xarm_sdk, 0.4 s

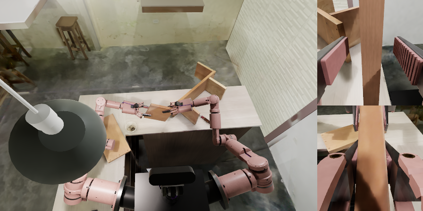R 489 -18 257, 7 90 -42, 100 -8 0, 19. L 497 86 233, -7 -94 -34, -100 7 0, 54. Camera -119 45 1260, 54 -2 -84, -5 -100 -1
right.set_servo_cartesian([489.0, -18.2, 256.7, -179.6, -65.2, 85.0])
right.set_gripper_position(197)
left.set_servo_cartesian([497.3, 86.0, 233.1, -179.5, -70.2, -94.7])
left.set_gripper_position(561)

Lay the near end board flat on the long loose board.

right.set_servo_cartesian([489.8, -17.8, 259.3, -179.9, -65.4, 85.3])
right.set_gripper_position(0)
left.set_gripper_position(126)
